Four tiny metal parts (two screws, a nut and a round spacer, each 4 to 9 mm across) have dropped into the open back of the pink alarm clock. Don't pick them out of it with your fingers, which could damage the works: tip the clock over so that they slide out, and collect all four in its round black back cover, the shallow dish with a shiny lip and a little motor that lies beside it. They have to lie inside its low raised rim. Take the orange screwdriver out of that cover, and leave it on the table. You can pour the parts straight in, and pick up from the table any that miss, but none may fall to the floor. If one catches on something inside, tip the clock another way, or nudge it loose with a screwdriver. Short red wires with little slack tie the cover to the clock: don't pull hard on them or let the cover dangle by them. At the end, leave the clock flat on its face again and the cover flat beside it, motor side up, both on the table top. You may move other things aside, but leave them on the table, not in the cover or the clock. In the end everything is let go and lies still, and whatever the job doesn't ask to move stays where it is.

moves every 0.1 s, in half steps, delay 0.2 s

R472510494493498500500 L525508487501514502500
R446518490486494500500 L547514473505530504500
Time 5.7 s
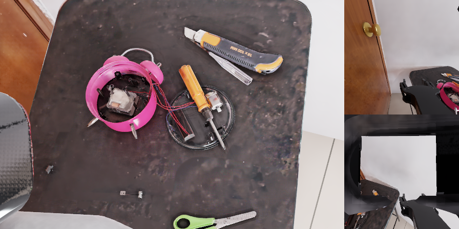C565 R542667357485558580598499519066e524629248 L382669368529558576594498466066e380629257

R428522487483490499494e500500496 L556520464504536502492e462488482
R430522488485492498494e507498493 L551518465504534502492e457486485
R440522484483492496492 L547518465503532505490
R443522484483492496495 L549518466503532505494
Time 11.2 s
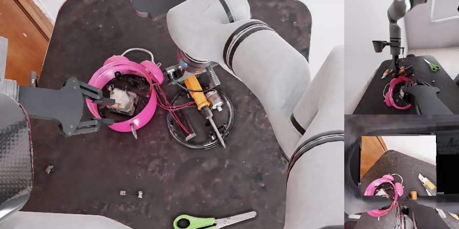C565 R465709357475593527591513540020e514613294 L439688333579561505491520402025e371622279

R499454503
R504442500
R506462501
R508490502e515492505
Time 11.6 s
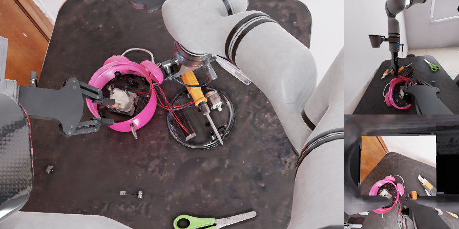C565 R464701357474593526591514540020e516612294 L439688333579561505491520402025e371622279

R504502500e508494505
hold
hold
hold
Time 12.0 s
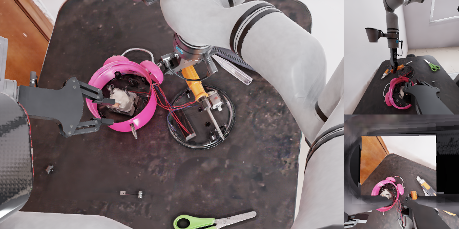C565 R465699357475593526591513540020e520612294 L439688333579561505491520402025e371622279

hold
R525502484501508497490
R552506469503518493490
R572512461501520490490
R550510475500512493490
R548508474501514494490
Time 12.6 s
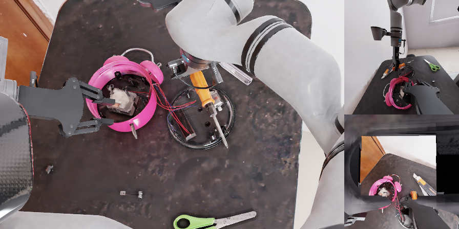C565 R473700353481594529595510530020e524614290 L439688333579561505491520402025e371622279

R555506467503518493490
R571512459501520490490
R549508473500514493490e526504478
R543510475500512493490e520504480
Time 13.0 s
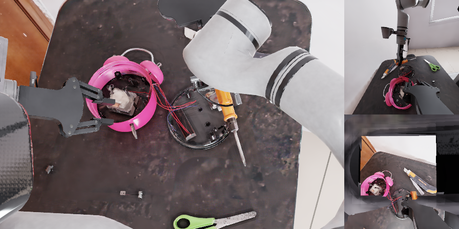C565 R483701347489594532598505519020e530617284 L439688333579561505491520402025e371622279

R544510476503514493490
R547514473500514493490
R535512477501512494490
R520506487501508497490
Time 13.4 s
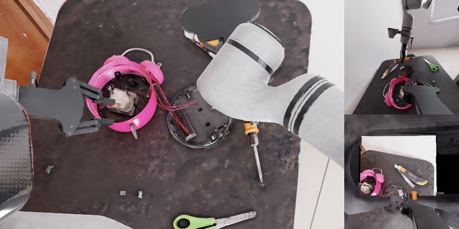C565 R491703342496594534600501509020e534618279 L439688333579561505491520402025e371622279

R509514492e507496500
R502518496e506494506
R506518498
R503514501
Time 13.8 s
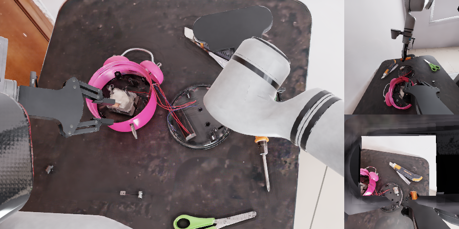C565 R494706340498594534600500506020e535619277 L439688333579561505491520402025e371622279

R502514499
R500516496
R500516496
R500514496e504494507
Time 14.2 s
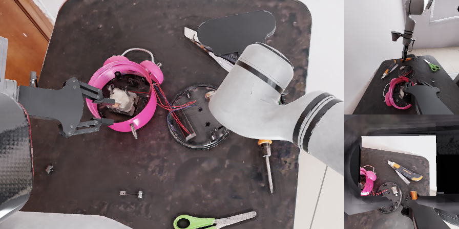C565 R495708340498594534600500506020e535619277 L439688333579561505491520402025e371622279

R499508498e505494508
hold
hold
hold
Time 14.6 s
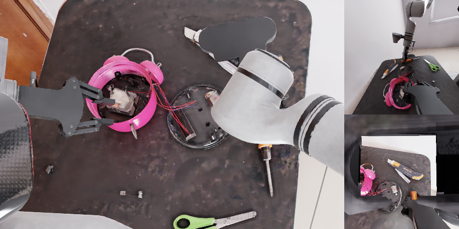C565 R495710340498594534600500506020e535618277 L439688333579561505491520402025e371622279

R500500500500500500518 L502524496
R500500500500500500518 L505548492500502500500
R507470500500500500514 L504546500
R514442500 L506534510
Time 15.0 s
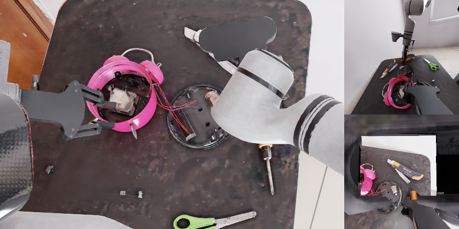C565 R495710340498594534600500506034e536618278 L439693331579561504490520402025e373622280

R520436501 L504526514
R535444499 L504514510
R548448498 L503504508
R556452498 L502502506
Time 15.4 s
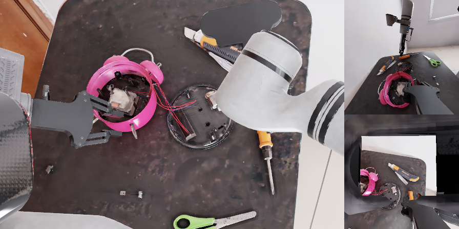C565 R498698340497594534600500506037e541614278 L440699332579561504490519402025e376622284

R557452497 L500500504502500499475
R556450498 L503498505502500499475
R553454497 L502498503500500500487
R535472495
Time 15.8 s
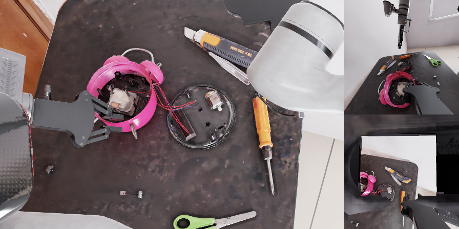C565 R508688340498594534600500506037e549609277 L440700333579561504490520403005e376621285

R528478496
R526478496
R527478497
R523482495
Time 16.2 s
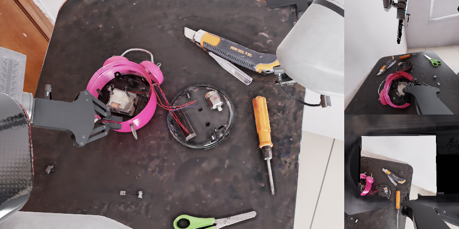C565 R514682340498594534600500506037e555604275 L440700333579561504490520402005e376621285

R518486495
R515490498e504500491
R512490497e502502492
R508492495
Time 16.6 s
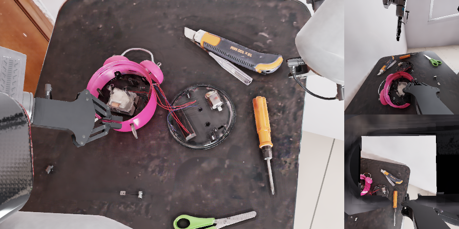C565 R518678340498594534600499506037e557602274 L440700333579561504490520402005e376621285

R508492495 Le489496502
R512492497 Le489494502
R508496497 L498498504
R503500498
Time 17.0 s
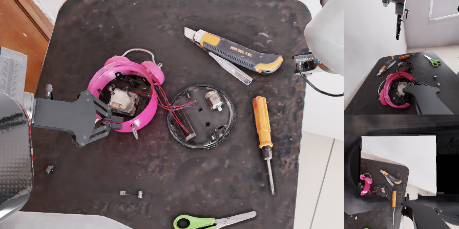C565 R520677340498594534600500506037e558601273 L440700333579561504490520403005e376621286

hold
hold
hold
hold
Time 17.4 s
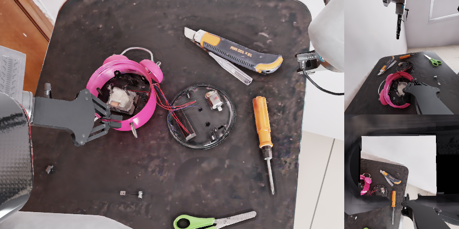C565 R520676340498594534600500506037e558601273 L440700333579561504490520403005e375621286

hold
hold
hold
L500494500500502500496
